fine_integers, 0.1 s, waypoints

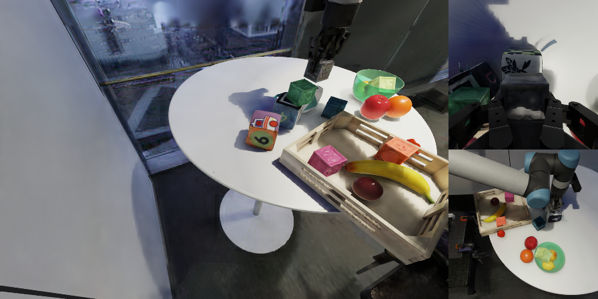R 677 35 151, 0 0 -100, 7 -100 0, 42. Camera 284 534 378, 63 -28 -73, -41 -91 -1
67690,3522,15090,-31388,-1105,61,4244

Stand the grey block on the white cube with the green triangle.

69098,3736,13938,-31376,-1136,71,231
